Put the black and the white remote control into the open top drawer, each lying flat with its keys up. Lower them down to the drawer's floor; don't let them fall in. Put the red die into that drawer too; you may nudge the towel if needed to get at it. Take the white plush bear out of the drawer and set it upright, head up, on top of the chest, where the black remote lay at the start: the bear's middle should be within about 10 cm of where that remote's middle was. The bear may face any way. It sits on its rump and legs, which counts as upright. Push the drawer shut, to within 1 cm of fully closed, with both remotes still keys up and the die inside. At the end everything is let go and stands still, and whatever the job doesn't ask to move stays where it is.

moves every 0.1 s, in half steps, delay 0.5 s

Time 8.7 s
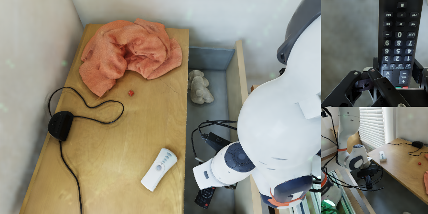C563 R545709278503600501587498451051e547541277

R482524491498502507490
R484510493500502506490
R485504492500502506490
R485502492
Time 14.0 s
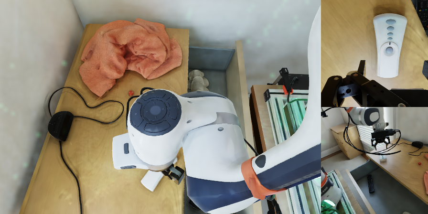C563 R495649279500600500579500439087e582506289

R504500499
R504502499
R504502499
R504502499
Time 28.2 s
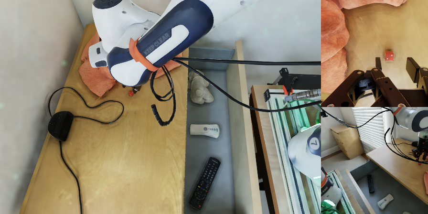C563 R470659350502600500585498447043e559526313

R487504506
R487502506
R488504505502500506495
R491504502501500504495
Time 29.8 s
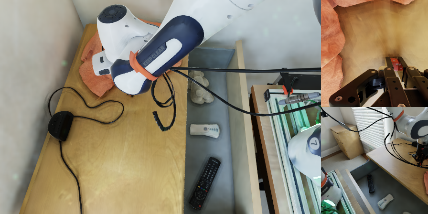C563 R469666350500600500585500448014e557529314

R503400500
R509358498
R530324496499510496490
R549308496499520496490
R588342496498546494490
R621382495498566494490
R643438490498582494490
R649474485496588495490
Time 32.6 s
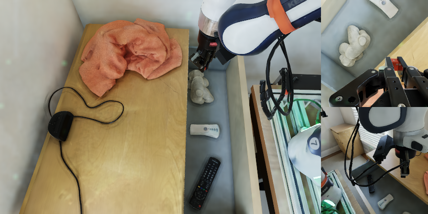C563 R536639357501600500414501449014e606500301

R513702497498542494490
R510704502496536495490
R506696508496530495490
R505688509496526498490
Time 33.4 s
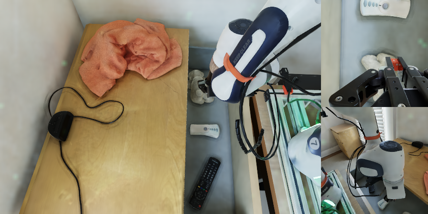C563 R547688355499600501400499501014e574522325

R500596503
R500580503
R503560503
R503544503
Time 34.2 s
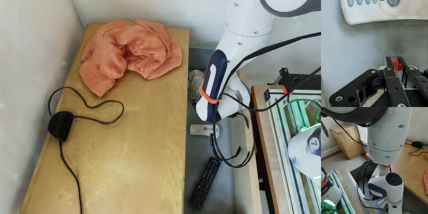C563 R547720355500600500400500508014e561552344

R508504501
R507504499
R507504499
R507504499
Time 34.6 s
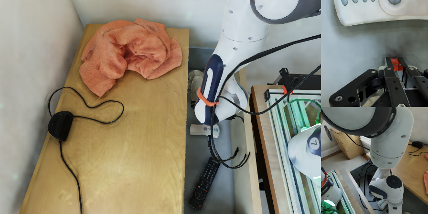C563 R547723356500600500400499508014e560556345

R507504499
R507504499
R507504499
R507504499500500497520
R507502499500500497520
R507502499500500497520
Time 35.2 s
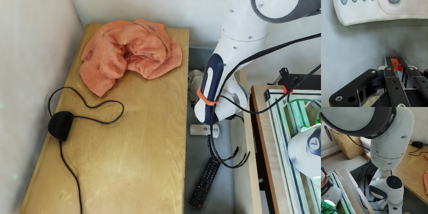C563 R547723356499600500400499508014e561556346

R506500500500500497512
R506476500
R506452500
R506404500
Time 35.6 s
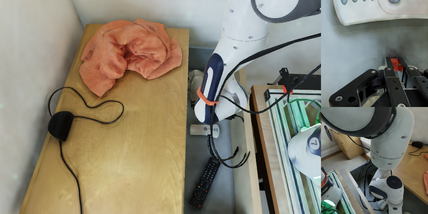C563 R547723356499600500400499508022e561556346

R503358500
R508318506499500498511
R513294513497498497511
R526288528496498495530
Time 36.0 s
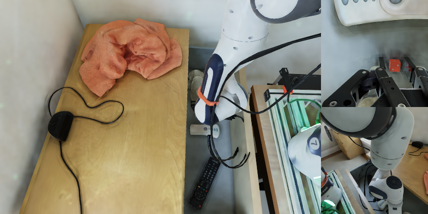C563 R547723356499600501400499509034e561552345

R535290539495498497520
R536320561486498499538
R536352580476498499529
R527422592464496501525
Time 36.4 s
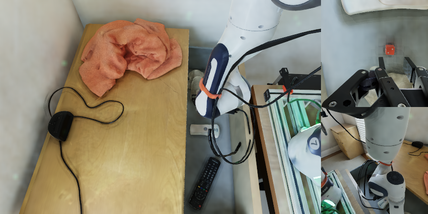C563 R547708360499600502400499508044e565541340

R517480601457496502516
R505526590459494501507
R497554578463494500500
R488560552472494498500
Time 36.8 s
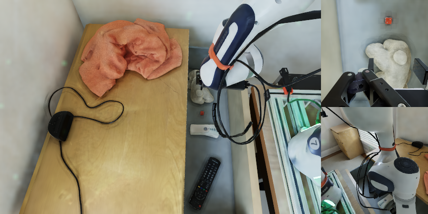C563 R550684372500600498400501508072e575523331

R483552533477496498500
R480528514485496497500
R483506504489498499500
R485490497493498498500
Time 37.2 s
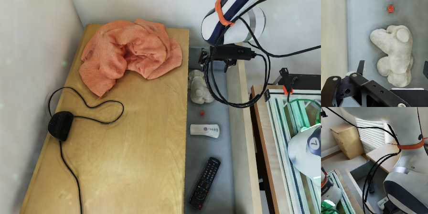C563 R554681387498598479400500507088e581523336

R488482495
R492480494
R494482492
R496484493
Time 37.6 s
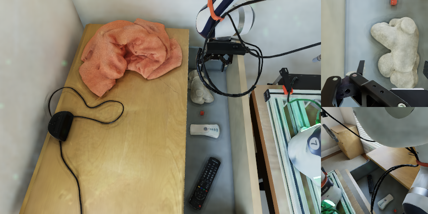C563 R554690392499596472400501505088e579531345

R498486494
R500488494
R500490497
R500492497
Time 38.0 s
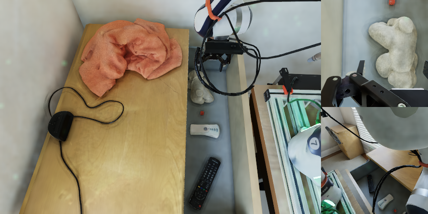C563 R552690392499596470400501504088e578532345

R502496496
R503498495
R503500495
R503500495
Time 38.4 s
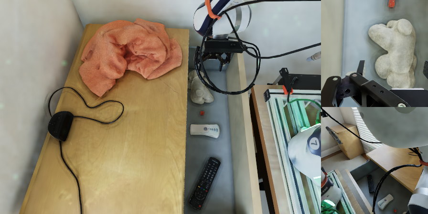C563 R552688392500595469400501504088e578532345

hold
hold
hold
hold
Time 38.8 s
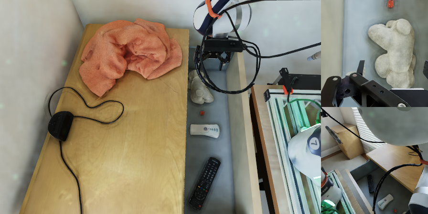C563 R552688391500595469400502505088e579531345

hold
hold
hold
R496528501501500502500
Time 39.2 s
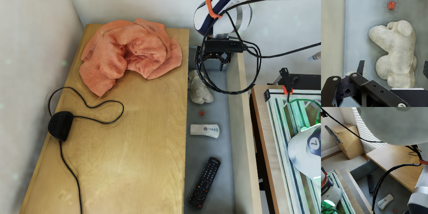C563 R552688391500595469400502505088e579532345

R490552501
R484586500501500504500
R479616500
R466632503
R454636505501502507500
R447624505501502507500
R449610504501502507500
R461588507
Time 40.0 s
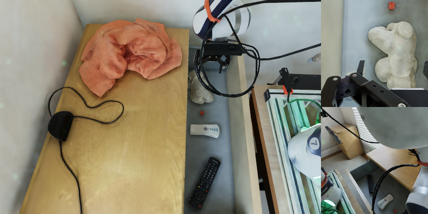C563 R551695388501595469400502504088e576537347

R472568510
R482550513
R486536514
R487528513503502503495
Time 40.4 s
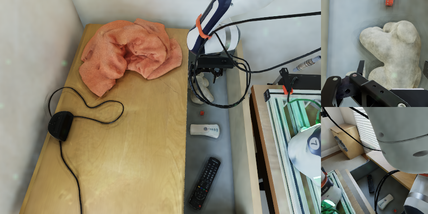C563 R546709386500595469400501503088e573545351

R487524513501502504495
R489524512501502504493
R492522509
R495518507501500502495
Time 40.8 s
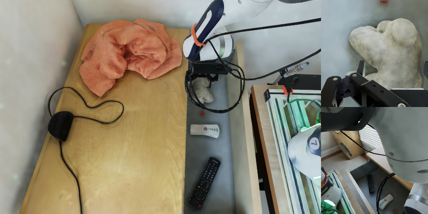C563 R544714386500595469400501503088e571551353

R498512504
R500504503500498500460
R501498502500498500460
R504496502502498499460
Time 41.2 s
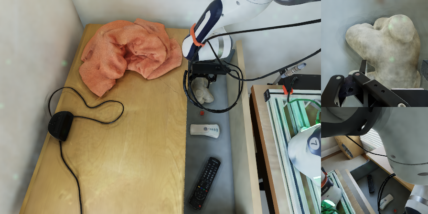C563 R543716387498595469400500505080e571553353

R504496499502500499460
R504496499500500500460
R503496497500500500460
R503496497500500500460
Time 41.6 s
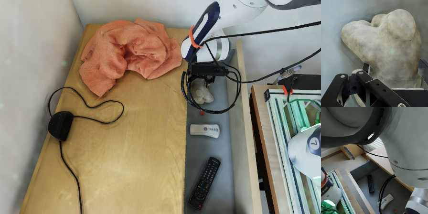C563 R542718387498595470400499504066e570555354

R503496497500500500460
R503496497500500500460
R503496497
R503496497
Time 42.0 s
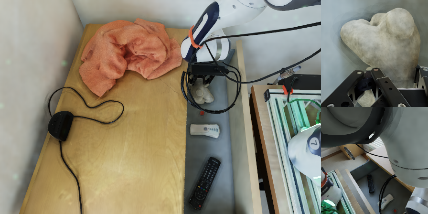C563 R543718388498595470400499504044e570555354

R503496497
R503496497
R503496497
R503496497
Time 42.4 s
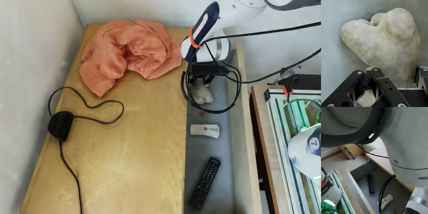C563 R543718388498595470400499504044e570555354

R500496497
R500498497
hold
hold
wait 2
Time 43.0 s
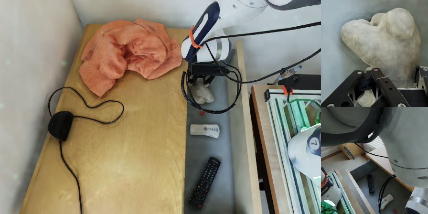C563 R543718387498595470400499504044e570555354

R511476504
R524452506
R536406506503500497490
R548366504506500498490
R533330493513502497490
R517308480520502496490
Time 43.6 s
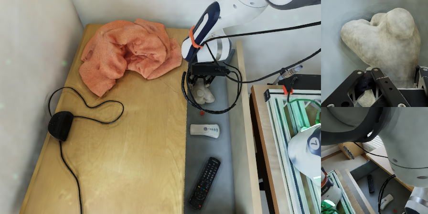C563 R544717387498595470400499504044e571552353

R503298469525504495490
R493296461529506494490
R493300461530508493490
R496302464532510494490
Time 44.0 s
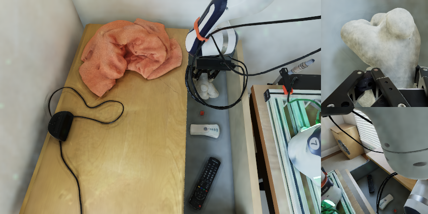C563 R548704391498597474400499505044e573542348

R496304467532510494490
R494306468533512496490
R481310459536512496490
R468316446536512496490
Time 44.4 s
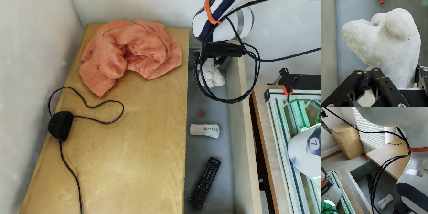C563 R547675389499599487400499506044e580521331

R443340425537514495490
R424362412539516493490
R401408400540516492490
R385446398540514492490
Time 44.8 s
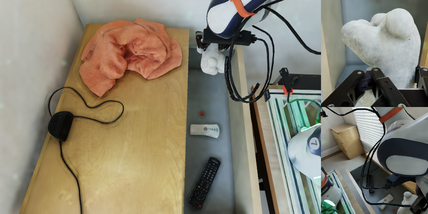C563 R543644385501600508400500510044e597505311

R375482401546514490490
R369504406554514486490
R362512420565514484490
R352518426574514482490
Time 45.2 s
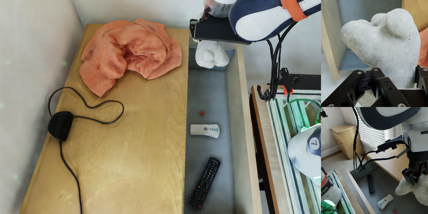C563 R530625369503597525401499514044e609500299

R349522436581514482490
R347526443584512485490
R351532447582510486490
R355538452579510488490
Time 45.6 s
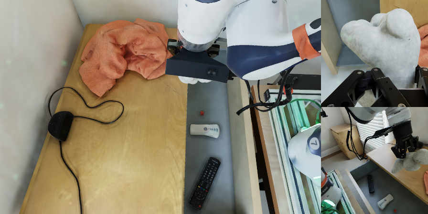C563 R516625352509589545402501518044e603501296

R367558460570510491490
R378576464565508493490
R401590479549506496490
R421594493538506499490
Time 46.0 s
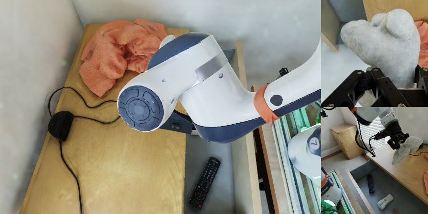C563 R501627339519565574402504522044e581508293

R440582506525504502490
R452564514519504505490
R459542513515502506490
R463526512514500507490
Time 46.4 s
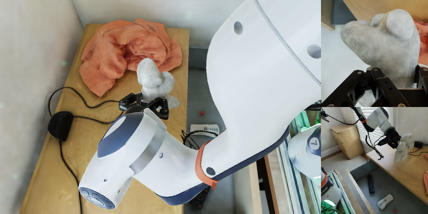C563 R488638329525538589403505525044e556526287

R465514508512500508490
R468510506511498507490
R470510507511498507490
R471508506511498507490
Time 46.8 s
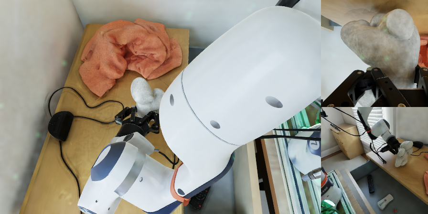C563 R485649330527534590404505527044e547538285

R471508506511498507490
R471508506511498507490
R475510505508498506490
R481510503505500503490
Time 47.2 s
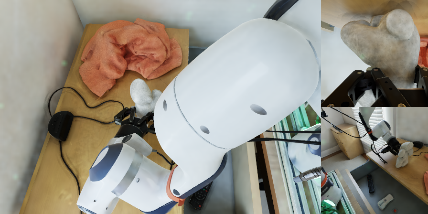C563 R485649330528533590404504528044e546540284

R488508502
R493508501
R496508501
R497508500
